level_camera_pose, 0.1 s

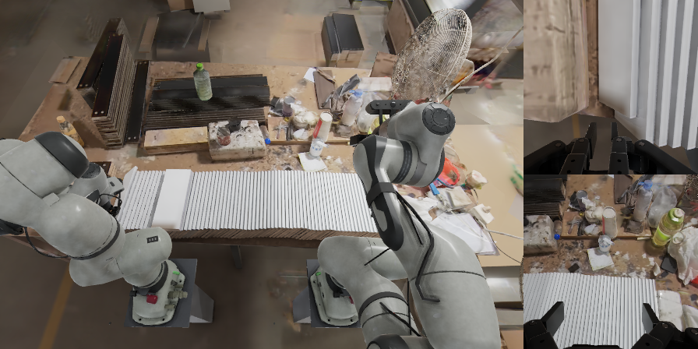R 356 717 542, 0 87 49, 100 0 1, 88. L -625 1077 428, -27 96 -5, 96 27 -3, 20. Camera 1255, 2 86 51, 100 -2 0
R589679385500587549600500501088 L344769357473596495596527497020

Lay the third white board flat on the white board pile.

L345770373466594494594534497036
